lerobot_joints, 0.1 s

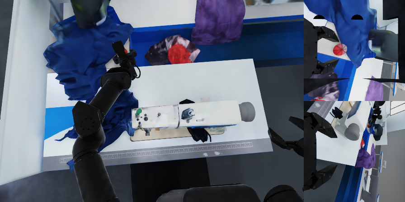R joints 42 -8 -63 -140 -13 38 68, 268 -462 156, 76 28 -59, 37 -93 4, 108. L joints 106 154 83 -51 118 9 42, 728 233 22, 64 19 -75, 32 -95 4, 76. Camera 240 121 948, 21 -3 -98, -8 -100 1
{"right_j1.pos": 42.4, "right_j2.pos": -8.0, "right_j3.pos": -62.6, "right_j4.pos": -139.6, "right_j5.pos": -13.4, "right_j6.pos": 38.5, "right_j7.pos": 68.0, "right_grip.pos": 100, "left_j1.pos": 106.2, "left_j2.pos": 154.2, "left_j3.pos": 83.5, "left_j4.pos": -51.1, "left_j5.pos": 118.0, "left_j6.pos": 9.2, "left_j7.pos": 41.8, "left_grip.pos": 71}

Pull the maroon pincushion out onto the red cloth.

{"right_j1.pos": 42.4, "right_j2.pos": -8.0, "right_j3.pos": -62.6, "right_j4.pos": -139.6, "right_j5.pos": -13.4, "right_j6.pos": 38.5, "right_j7.pos": 68.0, "right_grip.pos": 100, "left_j1.pos": 106.1, "left_j2.pos": 157.0, "left_j3.pos": 83.1, "left_j4.pos": -45.2, "left_j5.pos": 118.0, "left_j6.pos": 10.7, "left_j7.pos": 39.2, "left_grip.pos": 70}
